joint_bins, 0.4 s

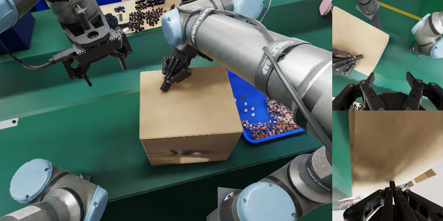R joints -56 -92 -106 -96 137 83, 300 -29 265, -64 43 -64, -73 -60 33, 1. L joints -106 -62 -102 -104 91 -235, 237 100 381, 0 0 -100, -62 78 0, 87. Camera -80 -115 761, 51 12 -85, 13 -99 -7

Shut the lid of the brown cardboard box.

128 128 128 128 128 128 120 128 128 128 128 128 128 255
